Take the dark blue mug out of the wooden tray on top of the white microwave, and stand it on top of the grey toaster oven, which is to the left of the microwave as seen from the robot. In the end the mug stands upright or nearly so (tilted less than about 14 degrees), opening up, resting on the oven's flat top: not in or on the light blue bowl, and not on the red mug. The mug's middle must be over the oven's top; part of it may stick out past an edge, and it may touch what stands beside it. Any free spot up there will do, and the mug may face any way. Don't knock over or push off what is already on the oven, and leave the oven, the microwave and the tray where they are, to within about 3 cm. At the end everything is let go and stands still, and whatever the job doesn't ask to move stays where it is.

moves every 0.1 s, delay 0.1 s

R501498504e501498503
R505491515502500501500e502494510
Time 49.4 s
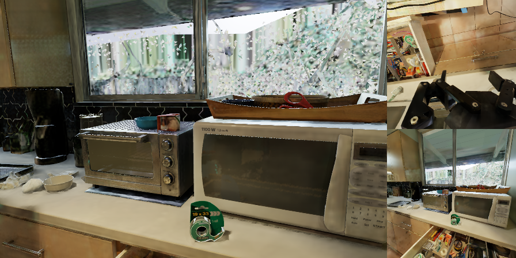C509 R360531397512599509419505558088e335478272

R513480532505499502500e505487521
R525466553508499503500e509478536
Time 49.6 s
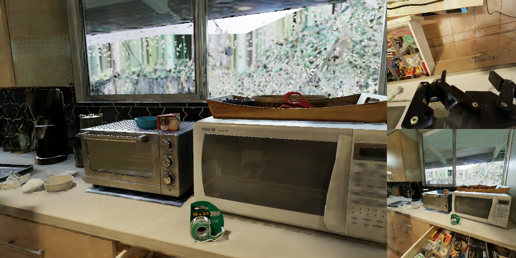C509 R360530399512599511419503558088e336478273

R541454573511499503500e514471552
R560446590513499503500e522466568
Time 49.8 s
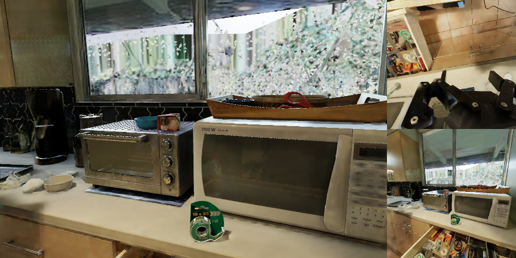C509 R364524407511598518419499558088e337475278

R581443602515501503500e531465581
R564459578510500502500e527473566
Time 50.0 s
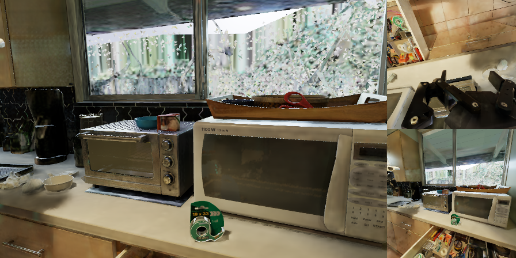C509 R374516419510596526419493558088e340471286

R581460582511502501500e534477572
R603457587513503498500e542482578
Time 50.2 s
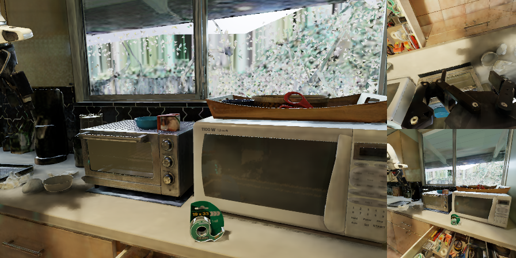C509 R385511430509595531420488559088e344467295

R583464567511503497500e534488561
R609464570512504495500e544492569
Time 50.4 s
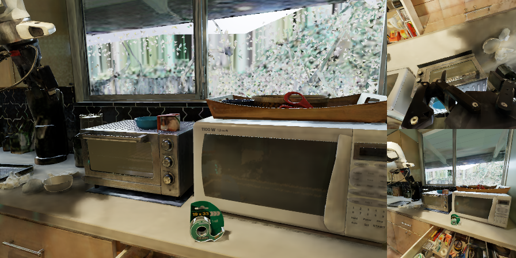C509 R400505440511592538421485560088e349465304

R635466570513506493500e554499575
R608472554510505493500e543501559
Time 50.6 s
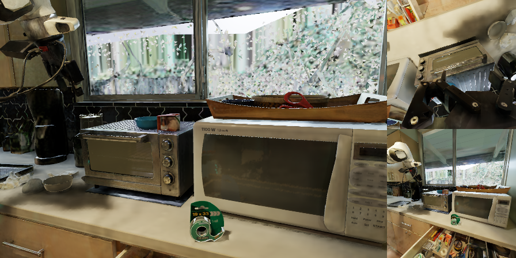C509 R416501448515589543423483561088e356464313

R633477550510507491500e553508565
R652481543511508488500e561516566
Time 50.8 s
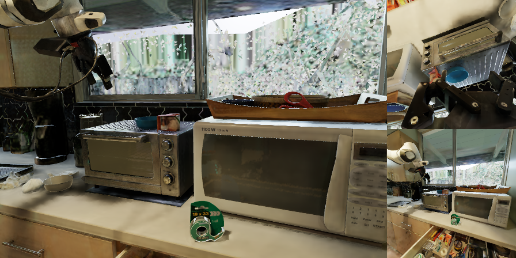C509 R435498454520586547425483564088e363464321

R618483533509506490500e548515551
R633488525508507487500e555522553
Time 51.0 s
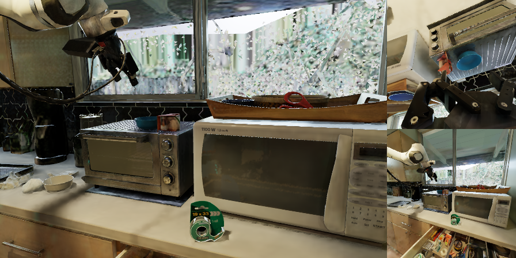C509 R458496457527582550428483567088e370466328

R641491517507508485500e560530551
R609491512506506487500e548525538
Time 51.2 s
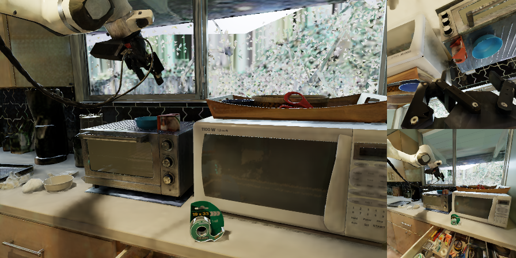C509 R475496458534579551429485569088e378469334

R619496502505507486500e553531537
R618498496504507485500e554535534
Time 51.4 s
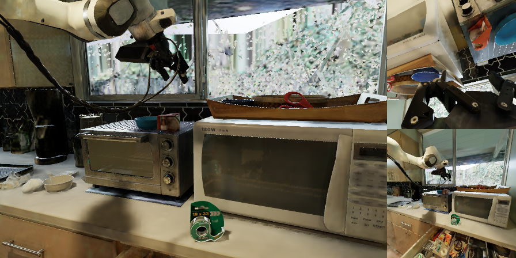C509 R493497457541576551432488572088e385473338

R620498490503507483500e554539532
R612500485502506484500e551540528
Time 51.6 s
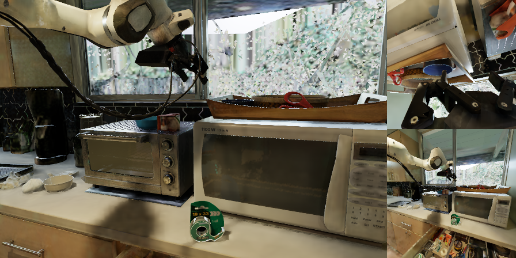C509 R509498454548572550435491575088e392477342

R591501487501505486500e543537522
R562498493500503489500e531528516
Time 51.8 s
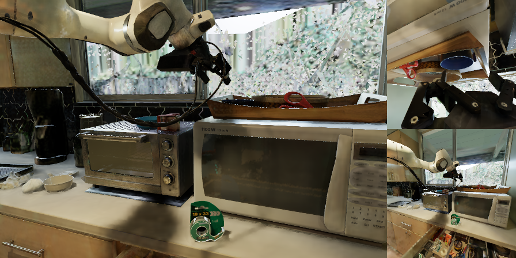C509 R525500449555568548437495578088e399482345

R534493500500501492500e519519511
R516490504500499494500
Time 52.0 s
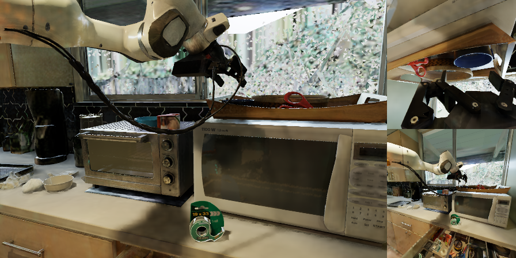C509 R532501448558567547438497579088e402485346

R507488504500499496500
R504489502500499496500
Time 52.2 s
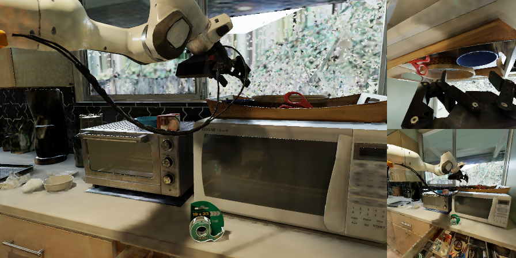C509 R532500449558566548438498579088e403486347

R503492501500499497500
R503494501499499497500
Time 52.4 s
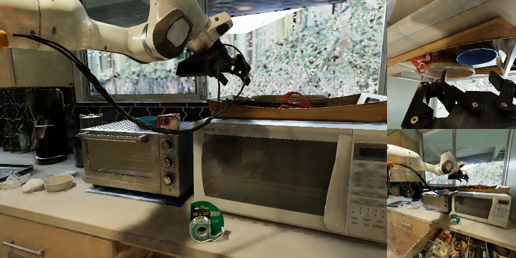C509 R533499449559565548438498578088e404486347

R503496501
R502497501
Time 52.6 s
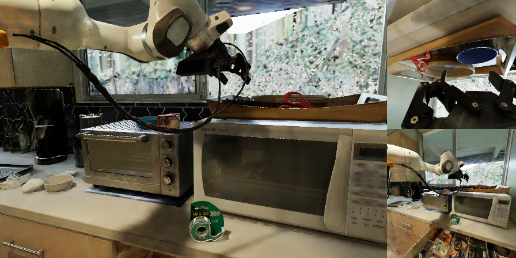C509 R533498449559565548438499578088e404486347

R502499501
hold
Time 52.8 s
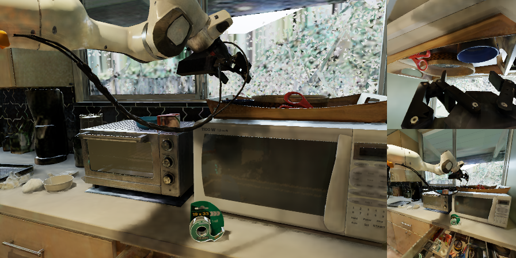C509 R533498449560565548437500578088e404486347

hold
hold
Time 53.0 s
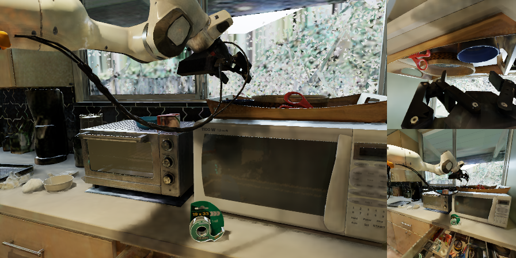C509 R533498449560565548437500578088e404487347

hold
hold
R510510502501500500460
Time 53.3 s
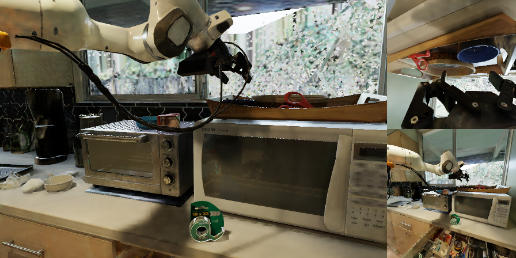C509 R533498449560564548437500578088e404487347

R521520504501500499460
R523521504502500499460
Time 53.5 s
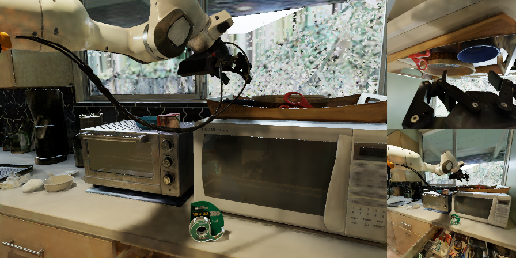C509 R534499449560564548437501578076e405488348

R527529505502500498461
R526533507503500498470
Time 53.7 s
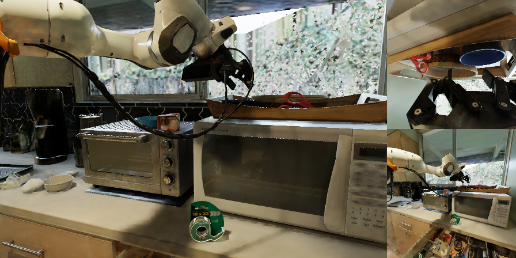C509 R538504450561563548438501578058e407490349

R520530507503500499479
R514525506502500500488
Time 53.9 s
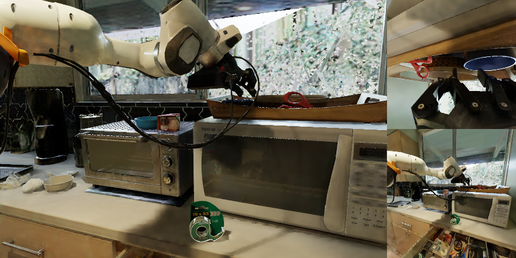C509 R542509451562562548438502578040e409493350

R508516504
R505507502
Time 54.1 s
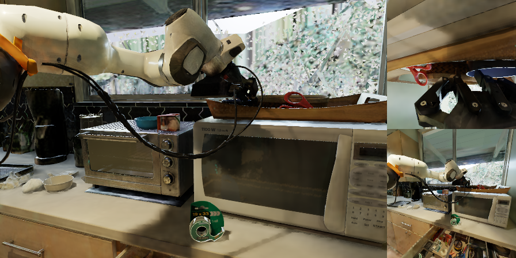C509 R543514452562562548438502578037e411495351

R502501500
R501498499
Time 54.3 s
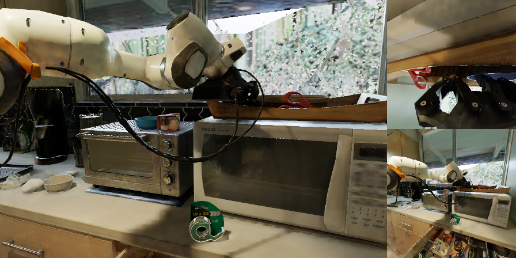C509 R544514452562562548438502578037e411496351

R501498499
hold
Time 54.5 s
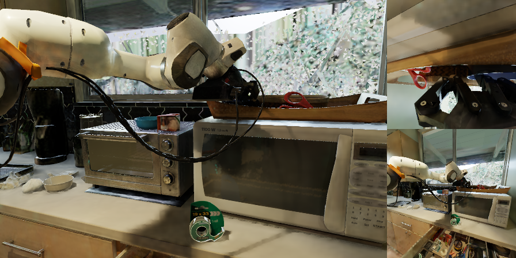C509 R544514452562562548438502578037e411496352

R501500499502499501489
R501500499502499501489
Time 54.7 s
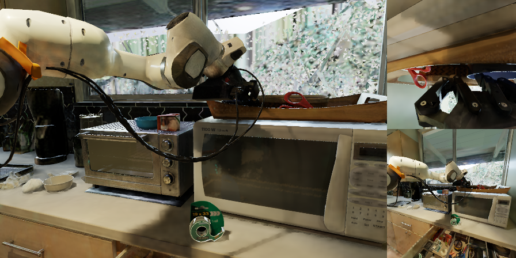C509 R544514452562562548438502578035e411496351

R501501499501500501491
hold
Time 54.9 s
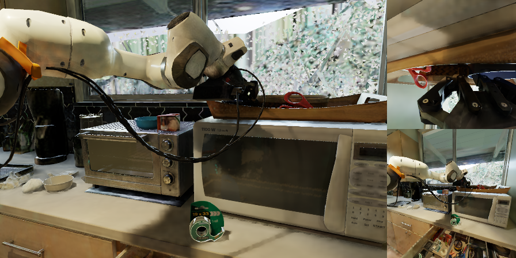C509 R544514451562562548438501578026e411496351

R498501501
R498500502
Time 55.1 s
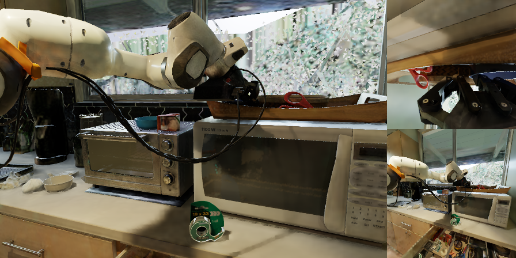C509 R544514452562562549438501578026e411496351

hold
hold
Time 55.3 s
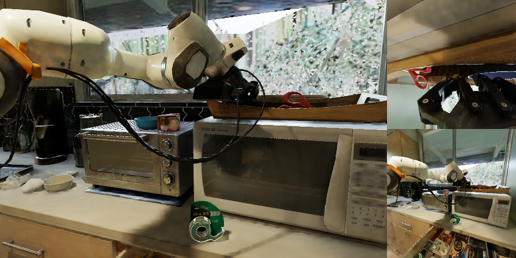C509 R544514452562562549438501578026e411496351

hold
hold
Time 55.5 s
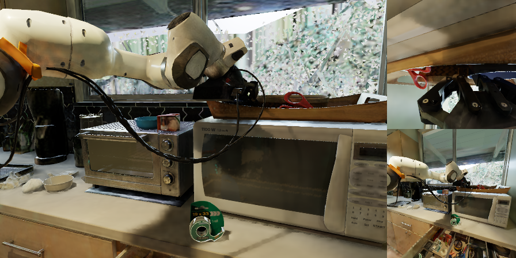C509 R544514452562562549438501578026e411496351

R500500499500500501474
R500500499500500501474
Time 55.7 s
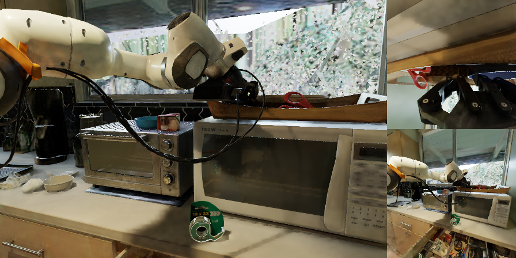C509 R544514452562562549438501578023e411496351

R500500499500500501477
R500500499500500500486
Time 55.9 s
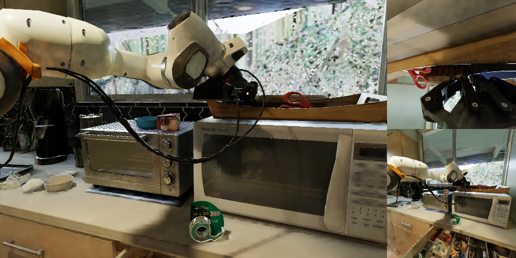C509 R544514452562562549438500578006e411496351

R499501500500500500493
R499501500500500500493
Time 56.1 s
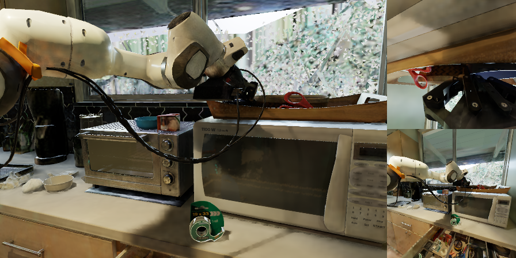C509 R544514452562562549438500578006e411496351

R499501500500500500493
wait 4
R500489500
R500478500
R499455499
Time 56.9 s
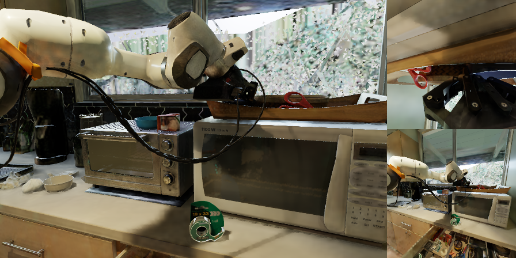C509 R544513452562561549438500578006e411496351

R498437498
R489431493
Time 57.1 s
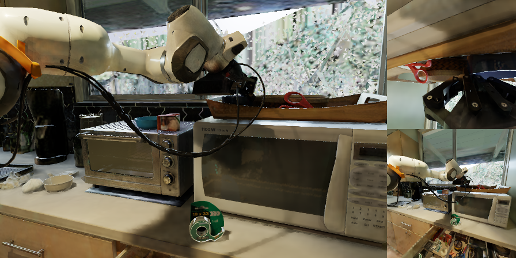C509 R543505452561562549437500578006e412496351

R481434489
R485458491
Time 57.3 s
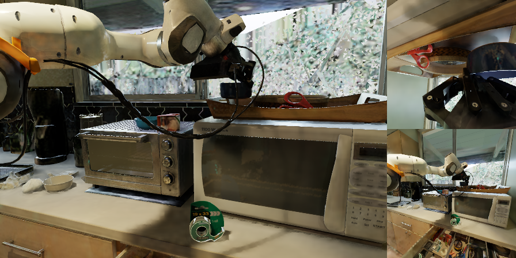C509 R541494451562561550437500578006e411496351

R489478493
R493493496
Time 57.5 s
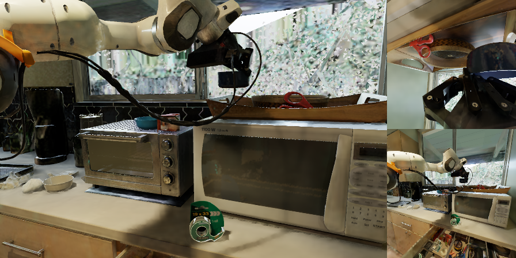C509 R539489450562560550437500577006e411494351

R496500498
R497501498
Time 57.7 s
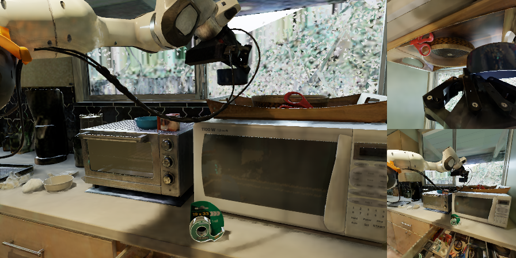C509 R539489450562560550437500577006e410494350

R497501498
R498500498
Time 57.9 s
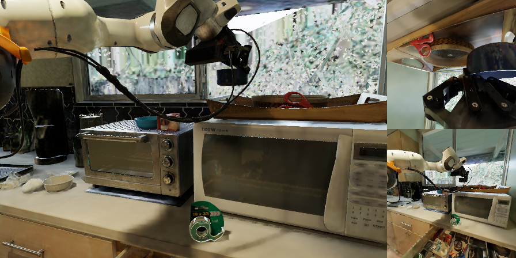C509 R539489450561561550437500577006e410494350

R498499498
R499498497
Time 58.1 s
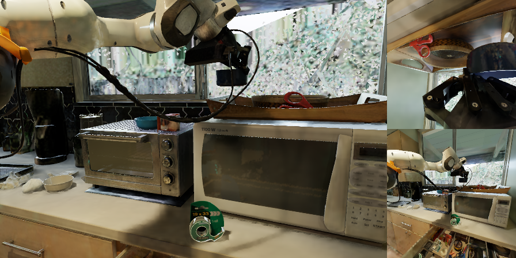C509 R538489450561561550437499577006e410494351

R500497497
R500497497
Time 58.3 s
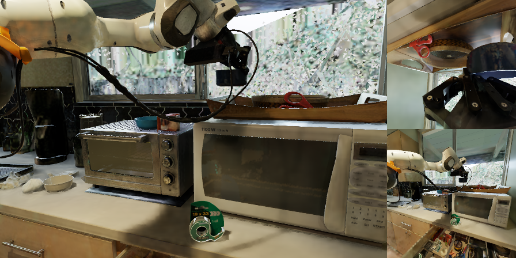C509 R538489450561561550437499578006e410494351

R500498497
hold
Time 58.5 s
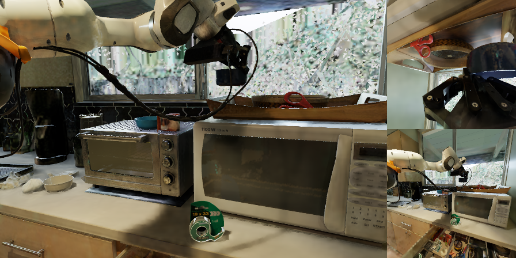C509 R538489449562562549438500578006e410494350

hold
hold
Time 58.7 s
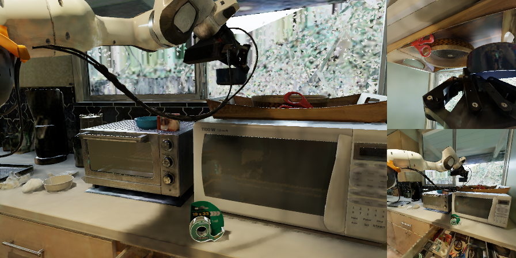C509 R538488449562561549438500578006e410494350

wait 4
R491503511500498500493e497500503
R463507539500494500493e486494508
